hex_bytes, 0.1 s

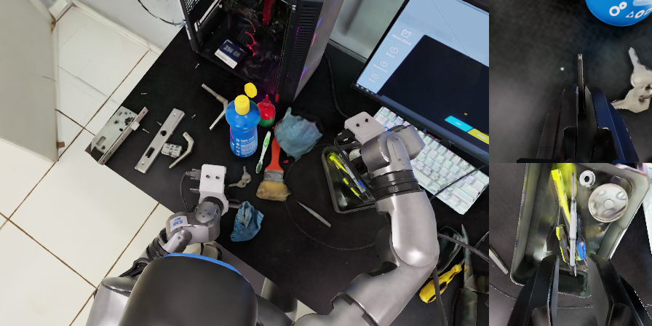R 236 656 163, -6 100 3, 88 4 47, 20. L -67 742 152, 16 72 68, 99 -8 -14, 5. Camera 753, -2 97 25, 100 2 0

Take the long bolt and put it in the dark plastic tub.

800800800800800800BE680C7EE7778067F480BFFF
